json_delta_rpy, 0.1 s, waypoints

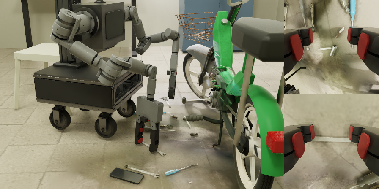R 355 -182 21, -6 -10 -99, -87 48 0, 106. L 371 325 158, 7 -45 -89, -12 88 -46, 106. Camera 894 -1741 945, -32 88 -34, 94 34 0

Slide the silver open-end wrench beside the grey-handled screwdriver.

{"right": {"position": {"x": 21.6, "y": 33.3, "z": 0.6}, "rotation": {"roll": 0.0, "pitch": 0.0, "yaw": 23.7}}, "left": {"position": {"x": -0.6, "y": 0.4, "z": -0.7}}}
